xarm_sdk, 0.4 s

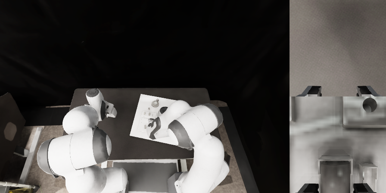R 371 -99 36, -1 0 -100, -25 -97 0, 39. L 423 311 180, 0 0 -100, -24 -97 0, 39. Camera -81 49 1200, 54 -2 -84, -3 -100 1
right.set_servo_cartesian([371.1, -98.7, 35.9, -179.9, 0.6, -14.2])
right.set_gripper_position(426)
left.set_servo_cartesian([423.4, 310.8, 180.5, -179.9, -0.2, -14.1])
left.set_gripper_position(427)

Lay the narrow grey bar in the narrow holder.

right.set_servo_cartesian([370.3, -101.3, 56.6, -179.9, 0.6, -14.2])
right.set_gripper_position(478)
left.set_servo_cartesian([423.2, 310.9, 180.4, -179.9, -0.2, -14.1])
left.set_gripper_position(433)
